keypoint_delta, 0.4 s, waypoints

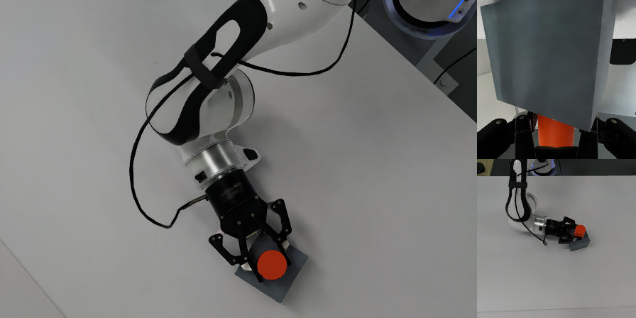R 52 879 21, 49 0 -87, 87 -1 49, 46. Camera 984, 0 97 22, 100 0 0

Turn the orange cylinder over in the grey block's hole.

R492491515466500481534503519
